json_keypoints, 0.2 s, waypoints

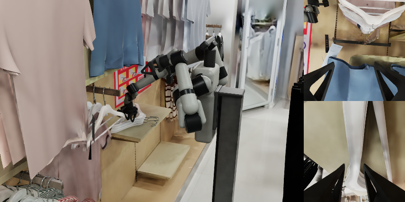R 524 -130 61, -1 -16 -99, 94 -34 5, 41. L 246 222 521, 90 -2 -43, -1 100 -8, 89. Camera -392 1670 929, 37 -87 -34, -92 -39 0
{"right": {"points": [524.8, -111.4, 179.8, 494.9, -119.6, 59.9, 552.5, -140.7, 62.7]}, "left": {"points": [137.9, 225.1, 572.3, 245.6, 276.7, 516.6, 246.8, 167.9, 524.9]}}

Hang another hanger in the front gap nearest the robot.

{"right": {"points": [524.8, -109.4, 175.9, 495.9, -117.6, 55.5, 554.6, -138.9, 59.2]}}
